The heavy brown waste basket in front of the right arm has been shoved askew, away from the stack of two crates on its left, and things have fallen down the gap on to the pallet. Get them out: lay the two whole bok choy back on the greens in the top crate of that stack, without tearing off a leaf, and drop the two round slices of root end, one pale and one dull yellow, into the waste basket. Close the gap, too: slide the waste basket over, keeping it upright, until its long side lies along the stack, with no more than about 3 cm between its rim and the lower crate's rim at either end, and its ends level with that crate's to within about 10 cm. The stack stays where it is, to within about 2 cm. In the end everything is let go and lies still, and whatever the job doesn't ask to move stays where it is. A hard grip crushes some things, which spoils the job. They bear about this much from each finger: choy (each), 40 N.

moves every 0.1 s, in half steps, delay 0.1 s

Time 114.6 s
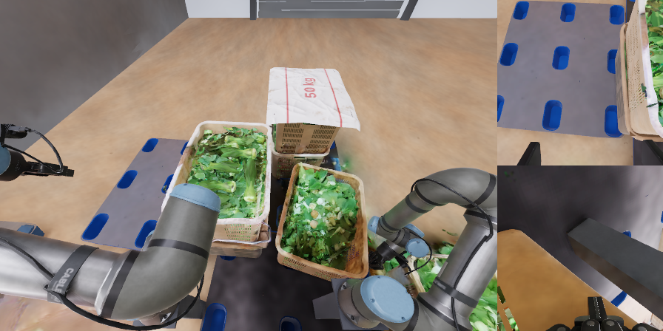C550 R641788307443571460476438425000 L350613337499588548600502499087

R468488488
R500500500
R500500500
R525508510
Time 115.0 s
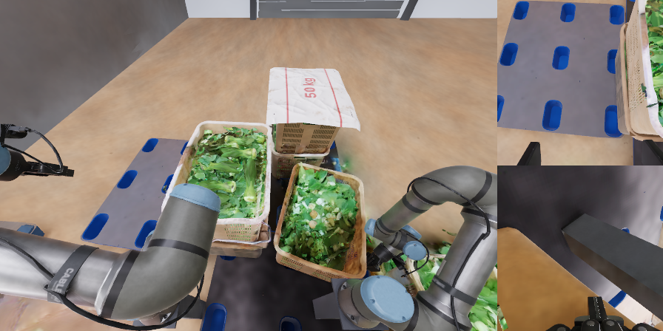C550 R637787305443572459476438425000 L350613337499588548600502499087

R517504509
R506502503
hold
hold
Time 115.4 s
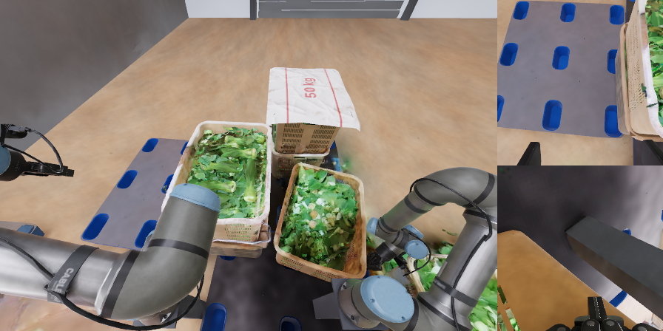C550 R640788307443571460476438425000 L350613337499588548600502499087

hold
R488500500500502500500
R474498499500506500500
R467494494
R467492490
R479492492
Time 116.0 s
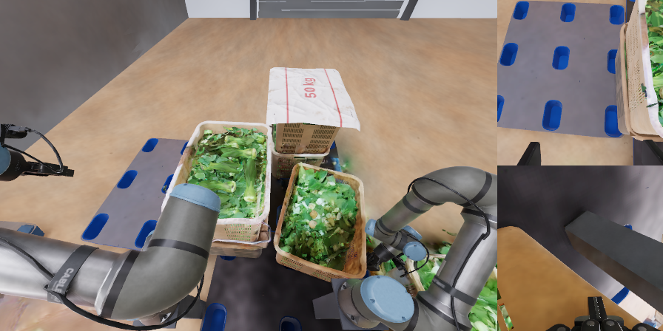C550 R637788306442572461474439425000 L350613337499588548600502499087

R500500500
R500500500
R519506507
R511504506
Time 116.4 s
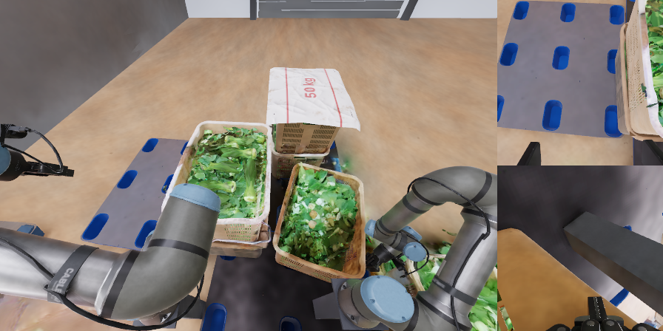C550 R637788306442572461474439426000 L350613337499588548600502499087

R506502501
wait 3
R508500510504498499500
R519500520507500497500
R541498546515500495500
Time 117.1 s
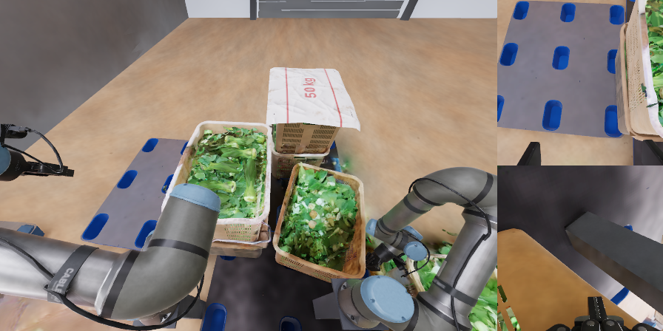C550 R638788307442572462474439425000 L350613337499588548600502499087

R556498563520500491500
R575498593530500489500
R584498608535500488500
R591496626539500487500
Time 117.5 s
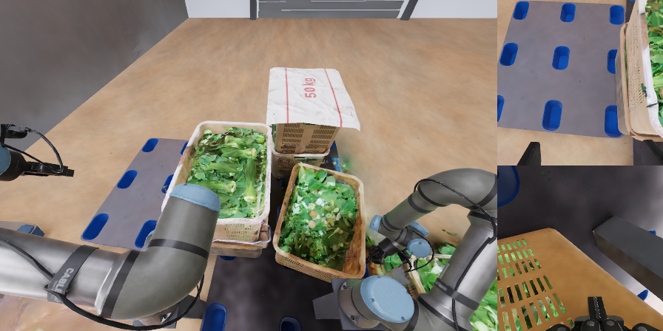C550 R649789319446580472471452417000 L350613337499588548600502499087

R590494632539500485500
R585494639541502485500
R578494642541502485500
R568496644541500487500
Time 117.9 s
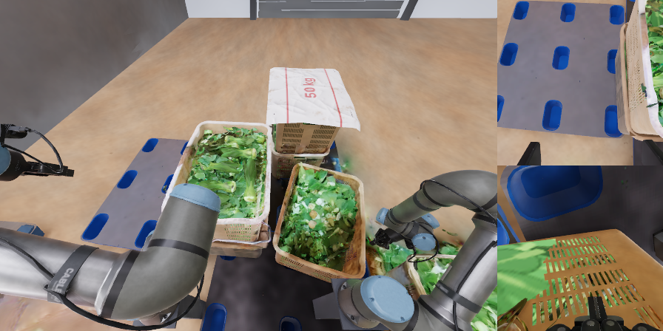C550 R665788344454589494467477408000 L350613337499588548600502499087

R563496645541500485500
R555496650543500485500
R548496653541500485500
R537496655534500490500
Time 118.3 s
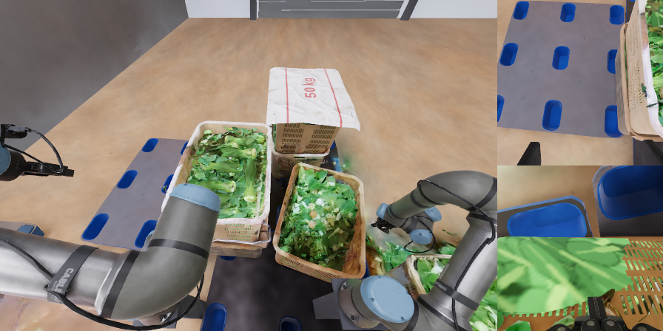C550 R676787371462591519466506406000 L350613337499588548600502499087

R533496654526500490500
R523498654515500497500
R517498653
R508498638
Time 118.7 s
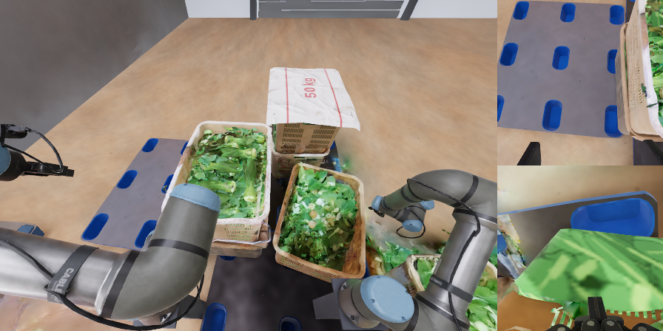C550 R682786399467589532467521408000 L350613337499588548600502499087

R505498623
R500500591
R498500577
R498500546
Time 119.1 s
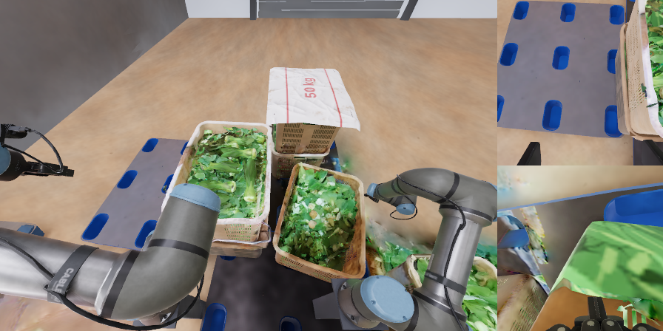C550 R683786420467588532467521408000 L350613337499588548600502499087

R498500536
R500500514
R499500508
hold
